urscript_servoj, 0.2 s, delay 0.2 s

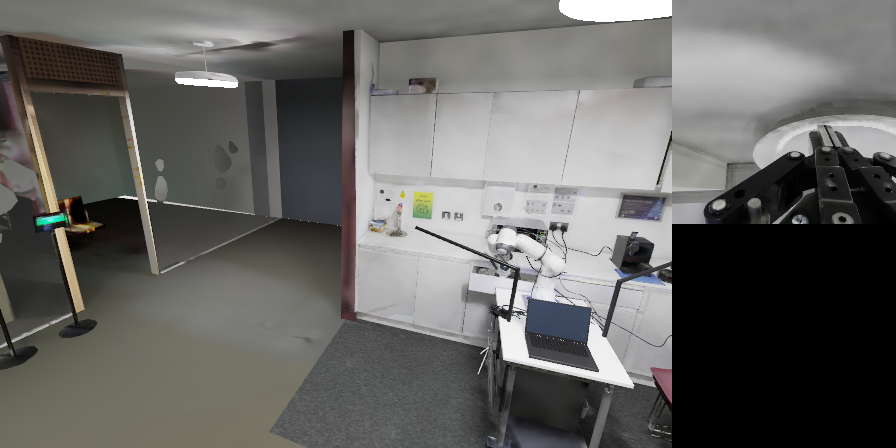R joints -70 -56 125 -136 -142 171 -134, 394 234 -170, 75 -7 -65, 12 99 3, 0. Camera -2589 581 1160, 88 36 -30, 37 -93 0
servoj([-1.2272, -0.9831, 2.1867, -2.3694, -2.4819, 2.9849, -2.3319])
rq_move(255)

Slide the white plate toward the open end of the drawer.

servoj([-1.1568, -1.0689, 2.1288, -2.3557, -2.3627, 3.0132, -2.3679])
